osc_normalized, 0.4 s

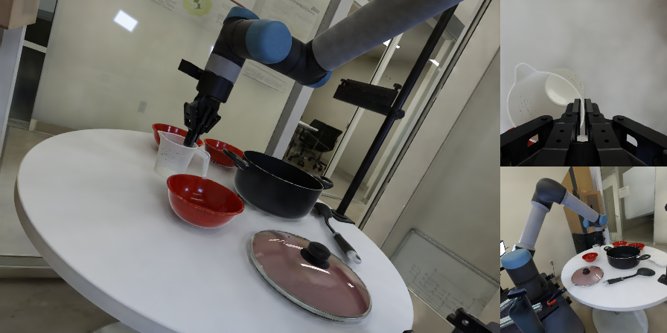R 676 111 115, -4 9 -100, 45 -89 -10, 5. Camera 61 456 280, 73 -65 -24, -54 -75 39

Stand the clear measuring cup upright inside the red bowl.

[-0.123, -0.015, 0.259, -0.002, -0.001, -0.036, 1.00]
